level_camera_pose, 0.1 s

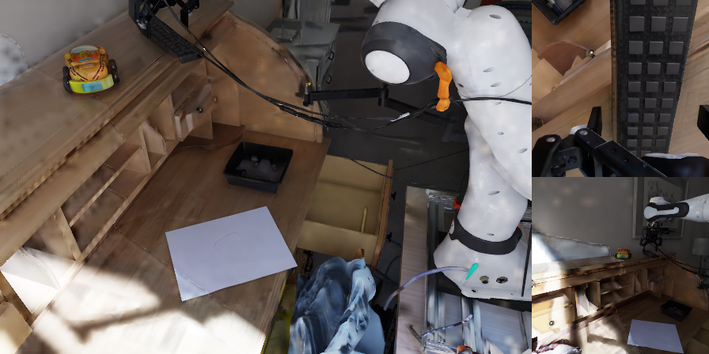R -220 349 902, -15 97 21, -79 0 -61, 83. Camera 803, 0 65 76, 100 0 0
R445587476485597521421500439083

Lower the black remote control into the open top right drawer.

R446590475485597520421500439083
